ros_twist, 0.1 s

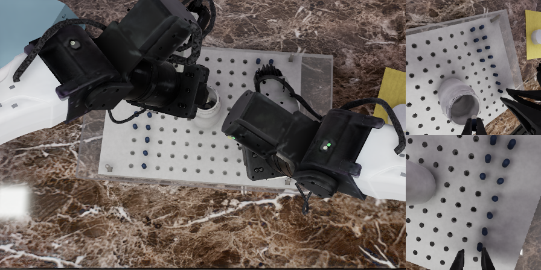R 214 -86 72, 33 17 -93, 19 -98 -12, 17. L 266 8 135, 14 -51 -85, -36 -82 44, 5. Camera 0 -4 875, 27 1 -96, 0 -100 -1

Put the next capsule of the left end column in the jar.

right_twist: {linear: {x: -0.002, y: 0.005, z: 0.005}, angular: {x: 0.00, y: 0.00, z: 0.00}}
right_gripper: {position: 0.018}
left_twist: {linear: {x: 0.000, y: 0.000, z: 0.000}, angular: {x: -0.01, y: -0.01, z: 0.02}}
left_gripper: {position: 0.001}
